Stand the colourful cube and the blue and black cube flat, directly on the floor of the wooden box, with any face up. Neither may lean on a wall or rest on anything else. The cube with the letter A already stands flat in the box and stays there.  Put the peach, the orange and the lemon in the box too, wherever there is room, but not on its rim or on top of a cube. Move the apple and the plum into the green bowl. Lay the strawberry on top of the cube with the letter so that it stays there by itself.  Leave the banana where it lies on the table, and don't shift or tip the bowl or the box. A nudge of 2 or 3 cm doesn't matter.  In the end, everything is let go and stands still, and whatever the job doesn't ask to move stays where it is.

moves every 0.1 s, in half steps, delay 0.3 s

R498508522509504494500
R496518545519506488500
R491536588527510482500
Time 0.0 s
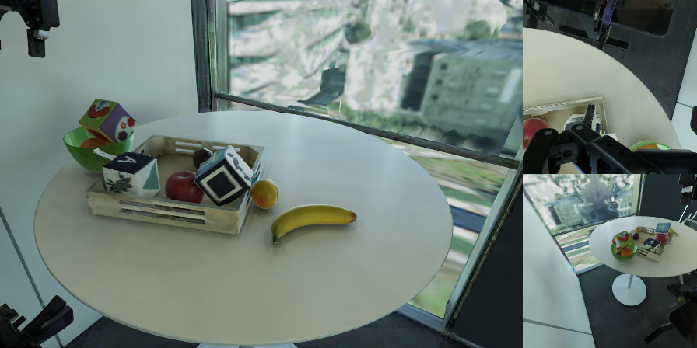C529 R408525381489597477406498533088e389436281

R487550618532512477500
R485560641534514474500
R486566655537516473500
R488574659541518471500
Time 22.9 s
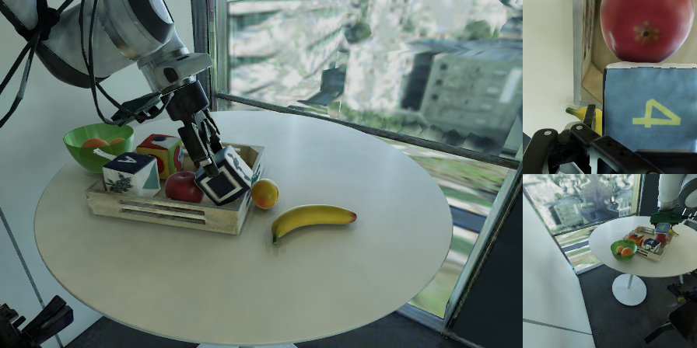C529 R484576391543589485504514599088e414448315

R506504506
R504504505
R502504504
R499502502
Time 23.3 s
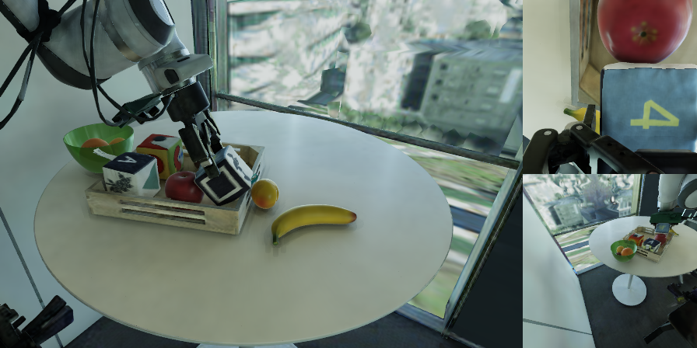C529 R484577391543589486504513599088e414448315

hold
hold
hold
hold
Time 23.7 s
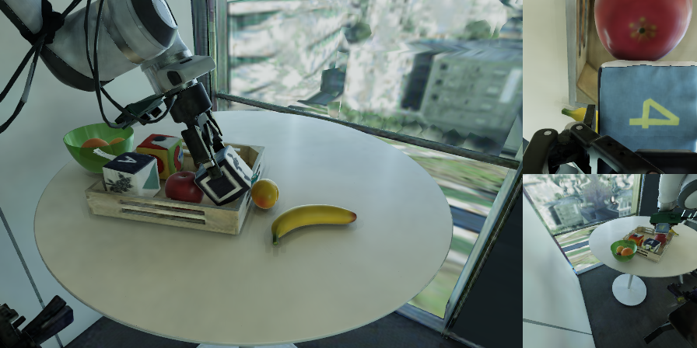C529 R485577391543590487504513599088e414448315

hold
hold
R501498498500500500460
R498498499500500500460
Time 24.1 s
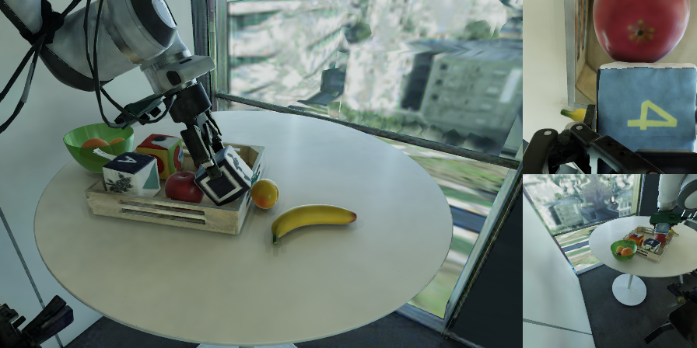C529 R485577392542590487504512599088e414448315

R498498499500500500460
R498498499500500500460
R499498497500500500460
R499498497500500500460
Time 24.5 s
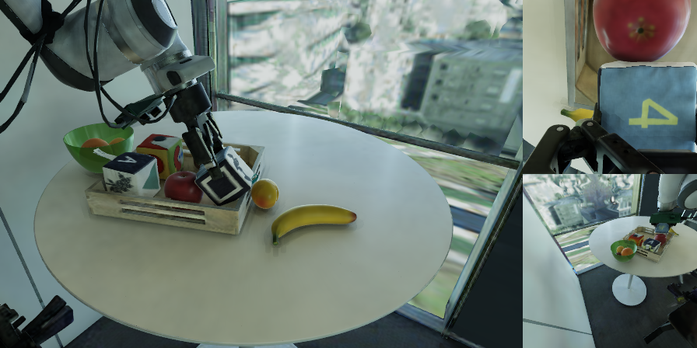C529 R485577392542590487504512599074e414448315

R499498497500500500460
hold
hold
hold
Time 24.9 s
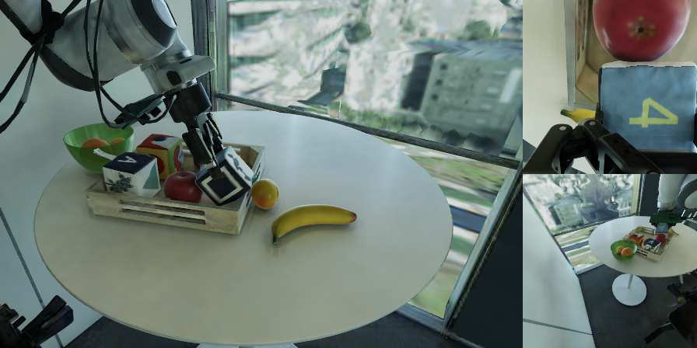C529 R485577392542590487504512599072e414448315

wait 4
R498474496
R496452495501500503490
R479420515504506521490
R460396535508510540490
R435398568513514559490
R423412593517514569490
R422472595517514576490
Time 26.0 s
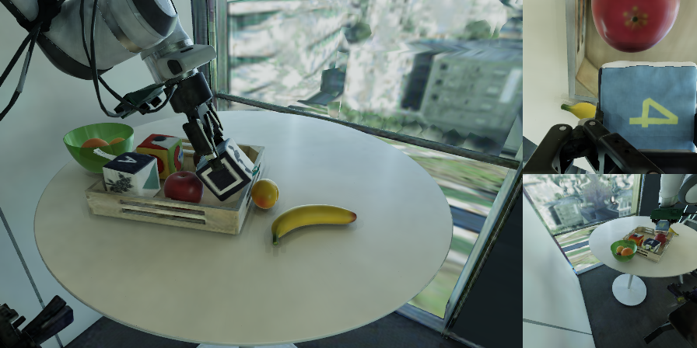C529 R484571393538592489505510599072e413446313

R429526590519514581490
R452582572513512571490
R471616555512508558490
R482618541507504539490
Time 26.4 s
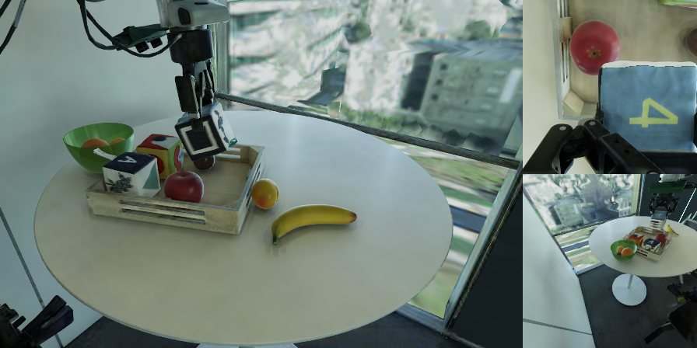C529 R473557404506600497512502599072e414445310

R482604534503502525490
R485580533503500514490
R485564533504500509490
R485550528503500507490
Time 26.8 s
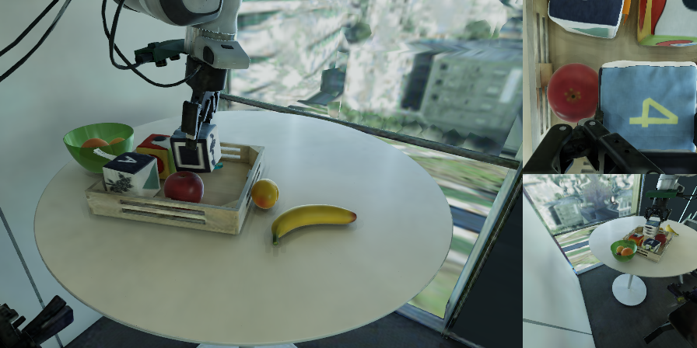C529 R469571408481598502517501599072e422452316

R488542523504500505490
R490530520504500505490
R493522519504500505490
R491514518504500505490
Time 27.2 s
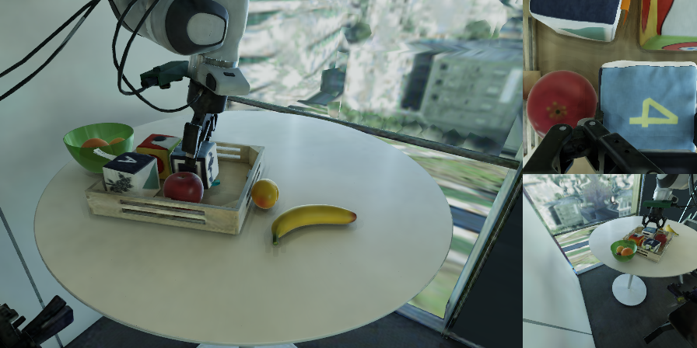C529 R468580409478597502517502599072e426456320

R493512519504502505490
R493510519504502505490
R491510518
R495510516
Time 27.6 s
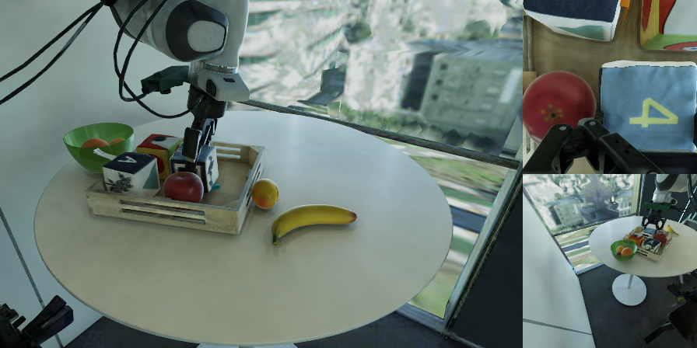C529 R468582409478597502516502599072e426457321

R497510512
R499506509
R501502505
hold
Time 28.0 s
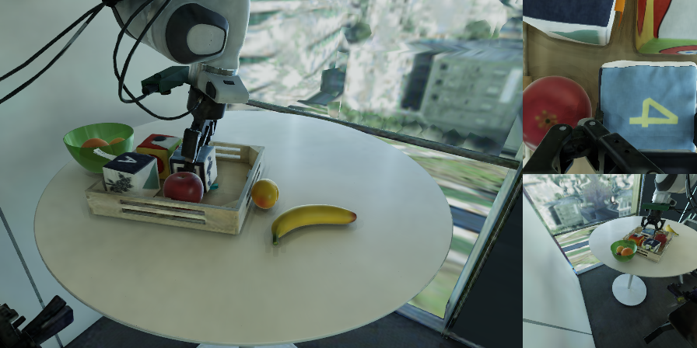C529 R467583411476597504517500599072e427457322

hold
hold
R500500496
R500500496
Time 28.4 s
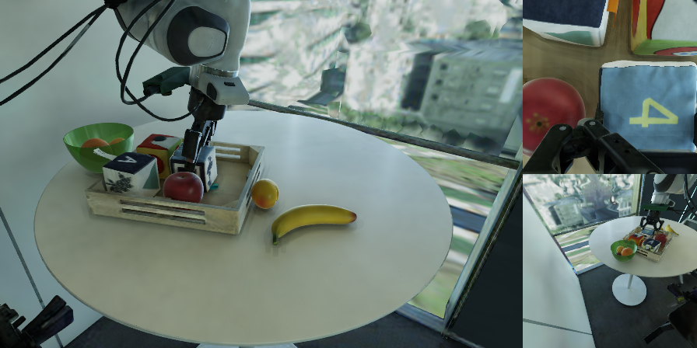C529 R467584412475597504517500599072e427458322

R500500496
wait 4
R499498497500500500516
R499498497500500500516
R499498497500500500516
R498498496500500500510
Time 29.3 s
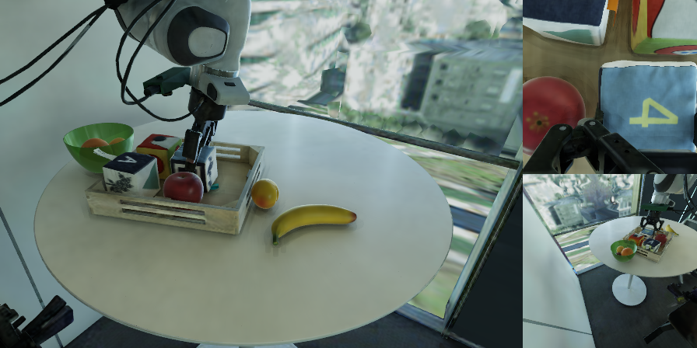C529 R467584412476597504517500599072e427458323

R500484496
R501472494
R504458493
R507448492
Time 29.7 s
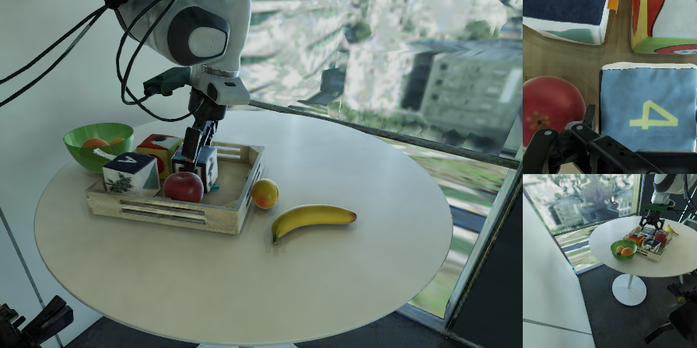C529 R467584412476597504517500598088e427458322

R498444492500488500500
R492444493498476499500
R449450504500450496500
R409454515501430494500
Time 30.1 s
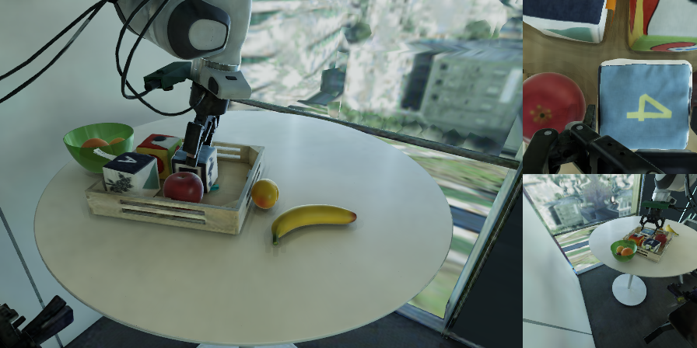C529 R468580412477597505517499599088e426457321

R369464524501418491500
R347470525500412488500
R352476516501408487500
R367478508502406485500
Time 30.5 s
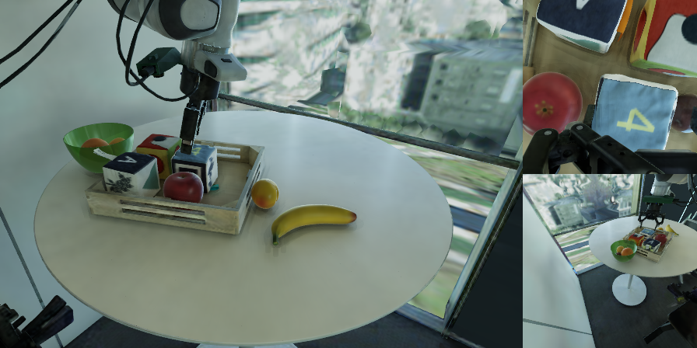C529 R461574415477597502493496600088e423455320

R379478504504404486500
R384480502504404486500
R373482510504406486500
R360484516505408484500
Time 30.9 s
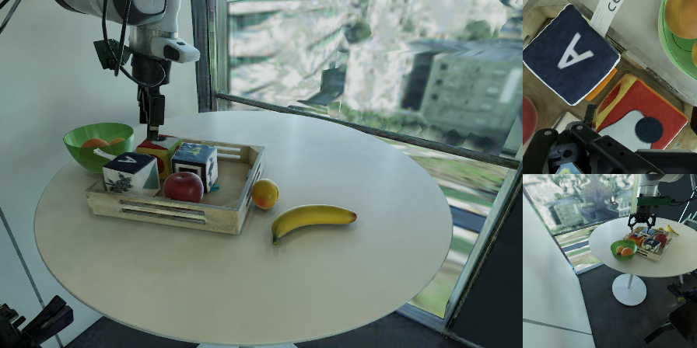C529 R437571421482598495448495586088e415452322

R377490514506414487500
R401498510506420487500
R450512502504442489500
R487526499505462491500
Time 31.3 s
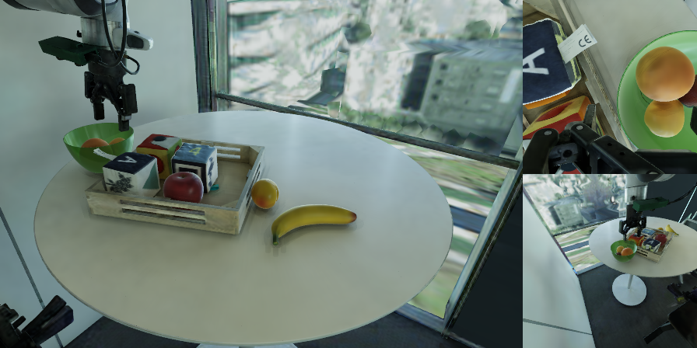C529 R415570424490599491415496552088e409451323

R510524499506480494500
R515518502505488496500
R514508504505494496500
R512502507505496496500
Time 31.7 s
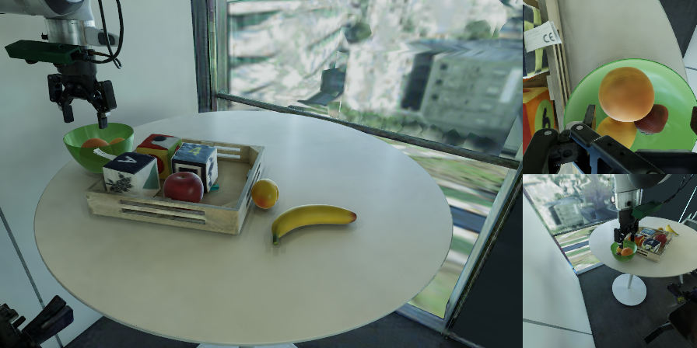C529 R404571425496599490403499526088e406451324

R510500506505496496500
R510500506503496495500
R507500504
hold
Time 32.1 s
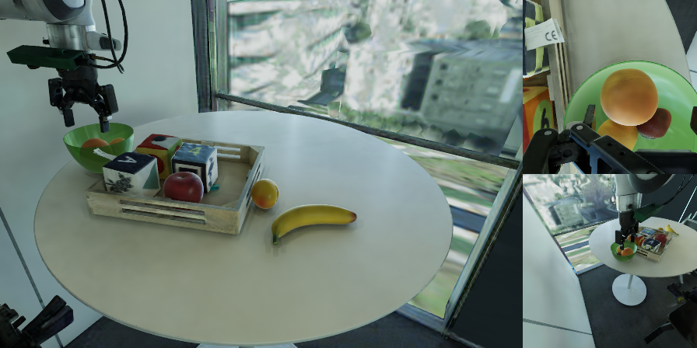C529 R405573424497600491403499524088e406451324

hold
hold
hold
hold
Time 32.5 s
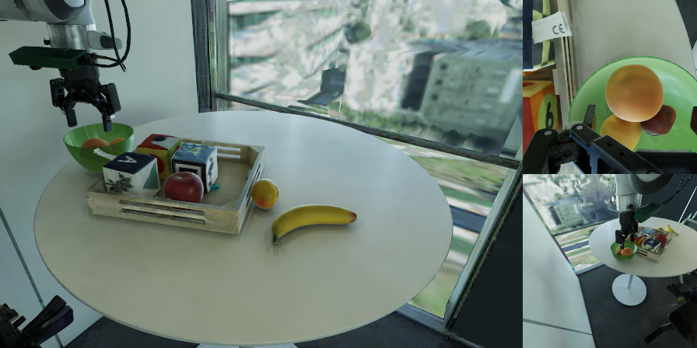C529 R406573425499600492402501522088e406451324

R503522502496490502494
R505540503492480502494
R506560501491480504495
R504570505493484503500
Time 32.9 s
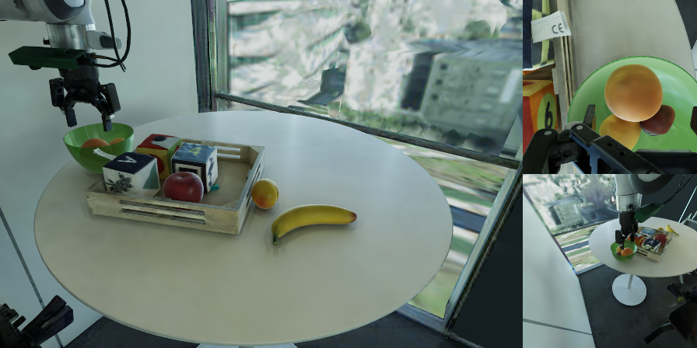C529 R406573425499600492402501521087e407452324

R503564507496490502500
R502554508498494503500
R503542507
R505536503
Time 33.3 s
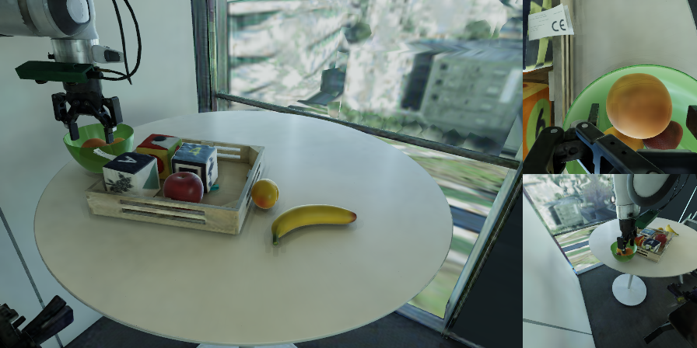C529 R406581423499599489401501514082e408454327

R507522504
R507512504
R509504505
R509500505
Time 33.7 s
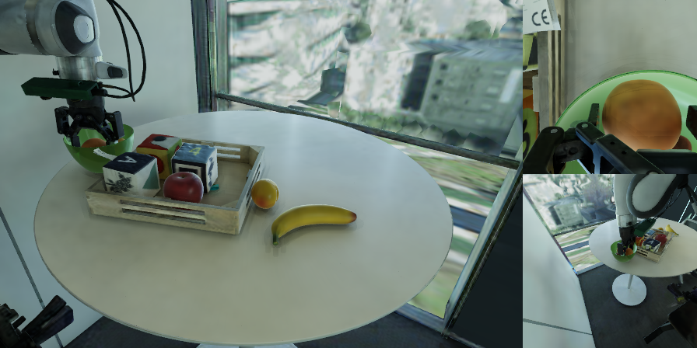C529 R405588423498599488401499513082e410457330

R507500504
R504500505
R500500504
R497500505
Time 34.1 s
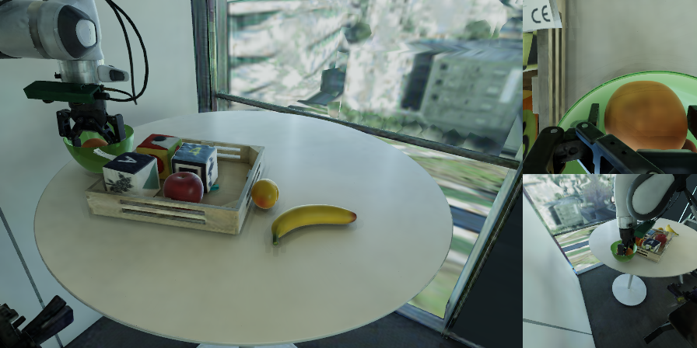C529 R406589423498599488401499512082e410458331

R496500502
hold
hold
hold
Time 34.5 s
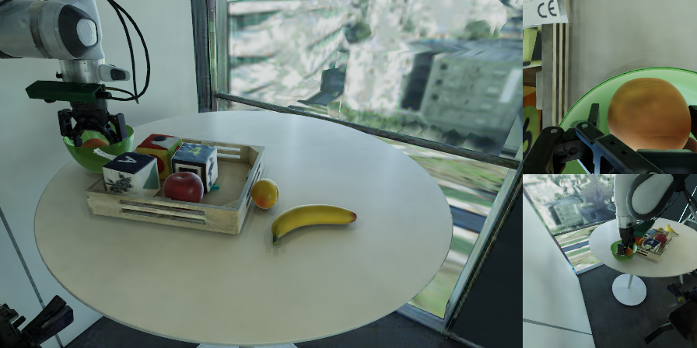C529 R407589424498599488401500511082e410458331

hold
R498498499500502500460
R498498499500502500460
R498498499500502500460
R498498496500502500460
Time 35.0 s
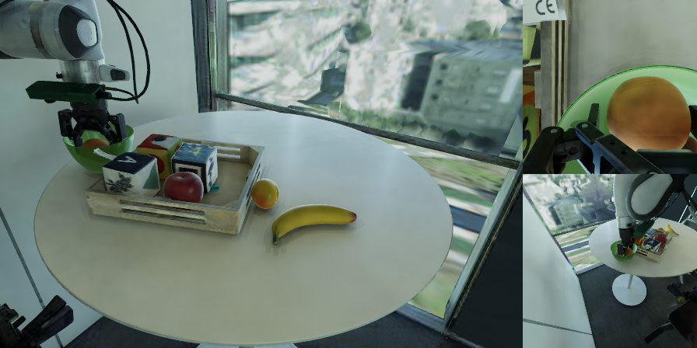C529 R407589424498599488401500511081e410458331

R498498496500502500460
R498498496500502500460
R498498496500502500460
R498498496
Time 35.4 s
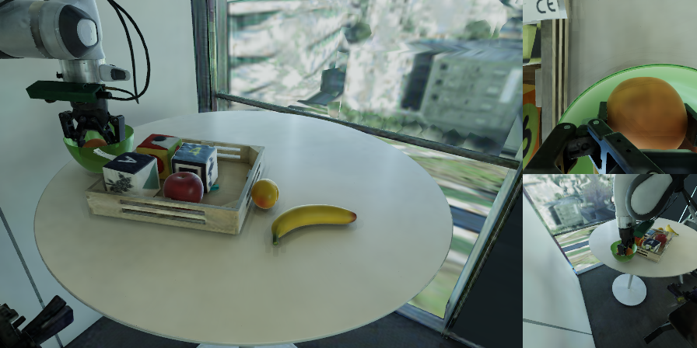C529 R407589424498599488401500511068e410458331

R498498496
R498498496
R498498496
R498498496
R498500496
R498498496
R499498497
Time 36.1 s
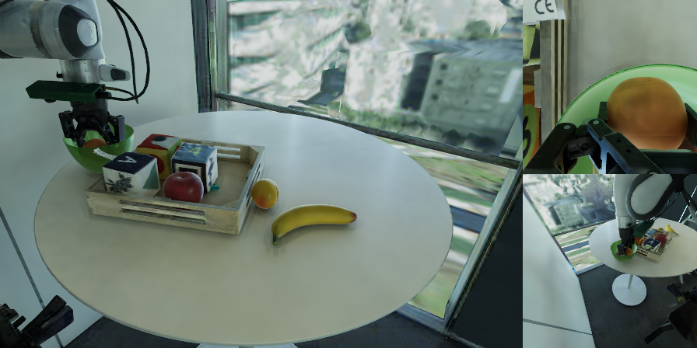C529 R406589424498599488401500512068e410458331

R500476496
R500452496
R502424497
R502402497
R521384492498512499490
R542374485497526501490
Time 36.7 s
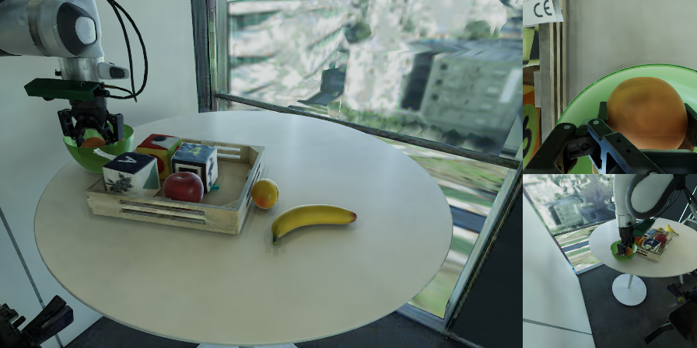C529 R406587424498599489401499513068e409457330

R592390471497542501490
R633412461497552501490
R662446448497558501490
R672472440499562502490
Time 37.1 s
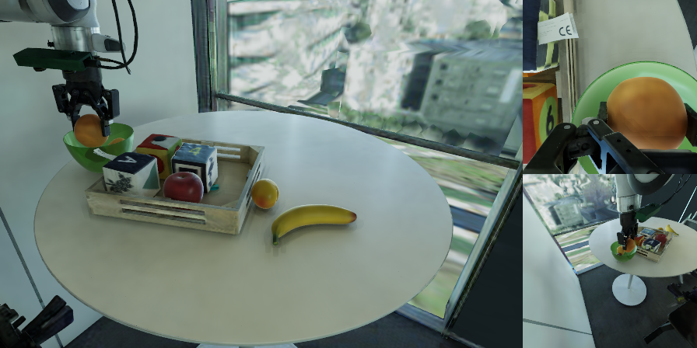C529 R408572423497599489402500521068e407451324

R668488435497566501490
R663492435497568501490
R659492437499568502490
R660490440499570502490
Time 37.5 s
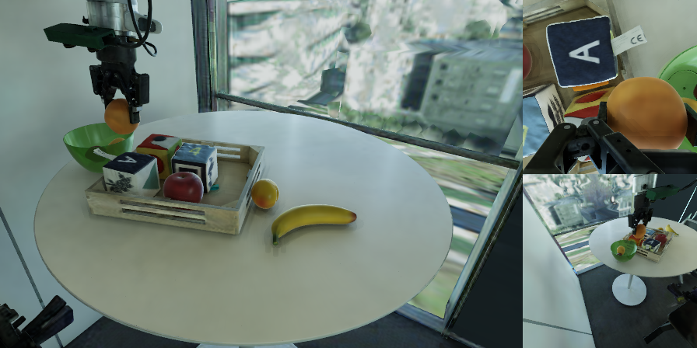C529 R432563417494599491413499550068e410447316

R662490441500568500490
R662492444500564500490
R655512451500562500490
R650532460500562500490
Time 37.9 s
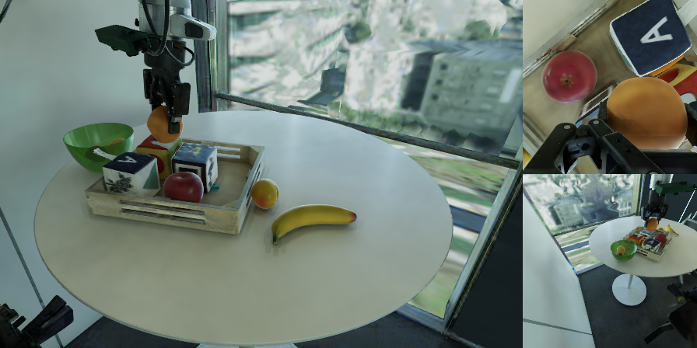C529 R457562407490599493437499577068e415447313

R613564479499552502490
R580588499500544500490
R545596515500528500490
R523594521500514500490
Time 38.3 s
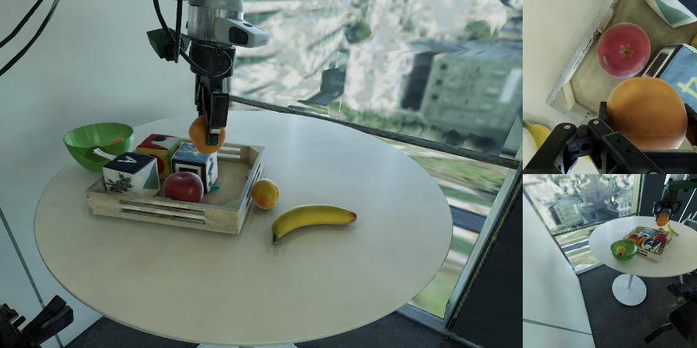C529 R479563396489599496465500594068e420448311

R511586521
R510578518
R507572516
R506570513
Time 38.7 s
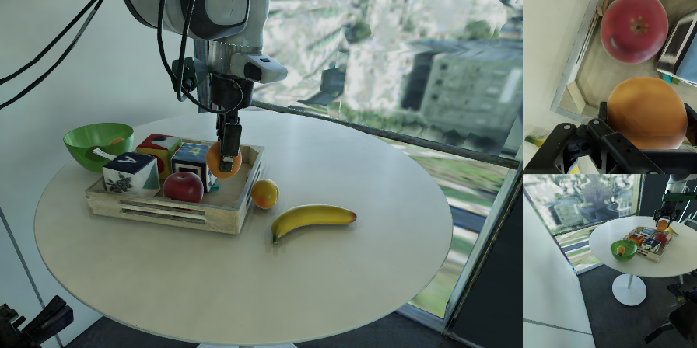C529 R484575394487599497479500598068e425452314

R505560510
R505550508
R508534507
R508522507
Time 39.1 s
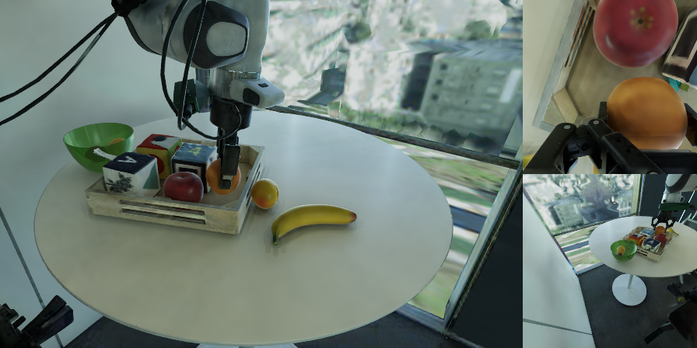C529 R484585395487599497480500598068e428456318

R509512508
R509510508
R509510508
R509510508
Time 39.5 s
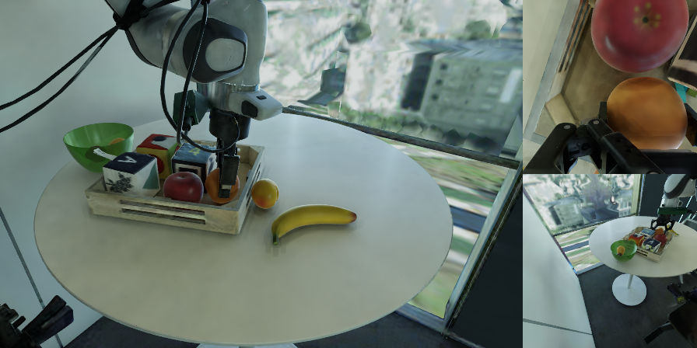C529 R483589395487599497480500598068e429457319

R508510507
R506508506
R507506504
R505504503
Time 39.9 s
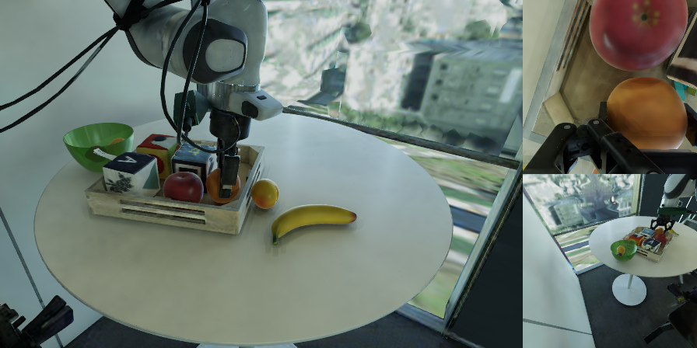C529 R483589395488599498480500598068e429457319

R505504503
R505504503
R505504503
R505504503
R503504502
R503504499
R501504498
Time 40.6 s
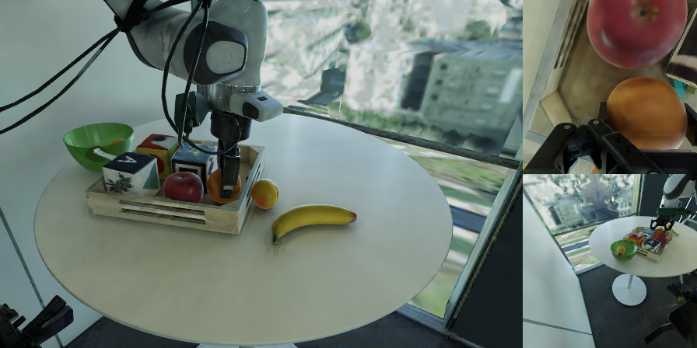C529 R484589396488599498480500598068e429458320

R499504497
R499504497
R499504497
R499504497
R499504497
R499504497
R499504497500500500517
R499502497500500500517
R499502497500500500517
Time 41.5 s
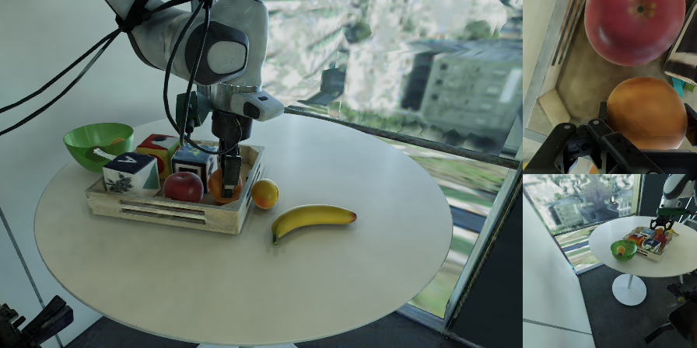C529 R484590396488599498480499598068e430458320

R501500498500500500511
R502478501
R502458501
R502434501
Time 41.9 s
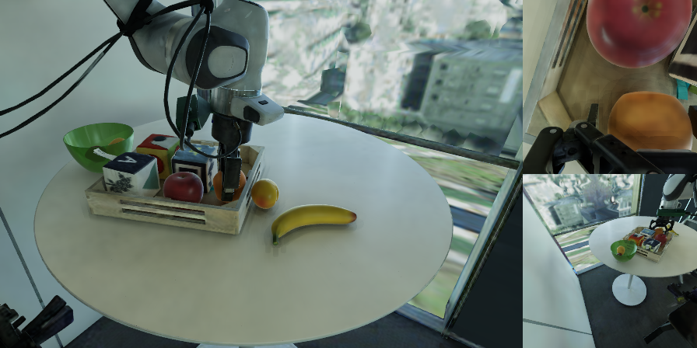C529 R484592395487599497480500598084e430459320

R502416497
R489382496502492497500
R476358497502484492500
R433358514507470485500
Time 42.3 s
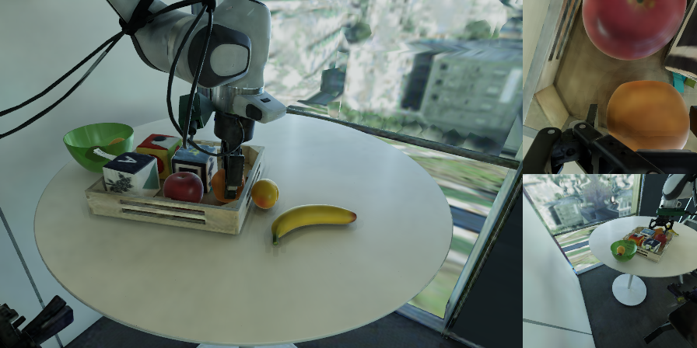C529 R486589397489599499481499598084e430458320

R391370525510462480500
R350414531508458479500
R331454536510456476500
R327486538511458474500
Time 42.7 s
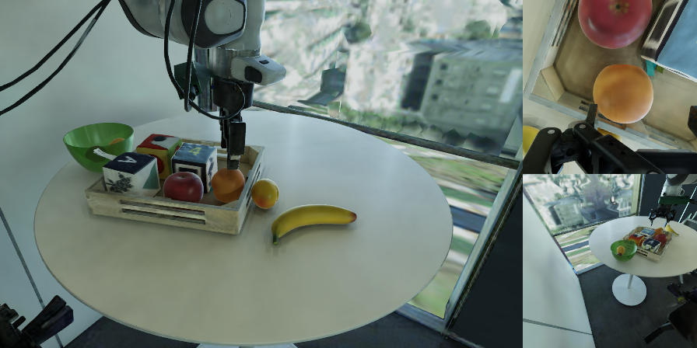C529 R485573402494600503473496596084e424453316

R331504536513460475500
R336508536513462475500
R342504538513464475500
R345502540514466476500
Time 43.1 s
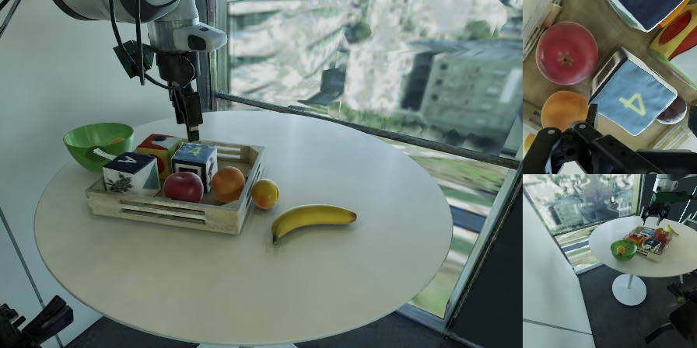C529 R461567412504600508452495587084e413446312

R347500541513468478500
R349502542512474479500
R351504546510478483500
R376518547511480486500
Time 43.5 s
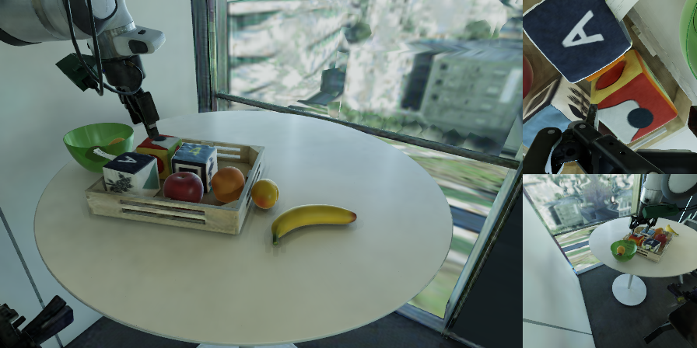C529 R436570422513598516434496575084e407445314

R401532548511478486500
R450540540509486489500
R489546530504494493500
R508530521
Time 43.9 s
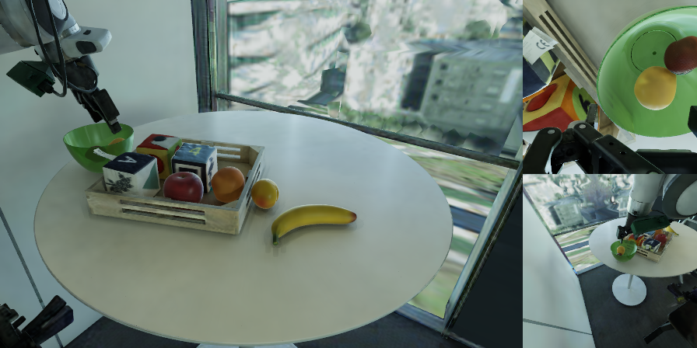C529 R413572429519595524424499565084e401446317

R514512515
R510498511
R503490507
R501486503
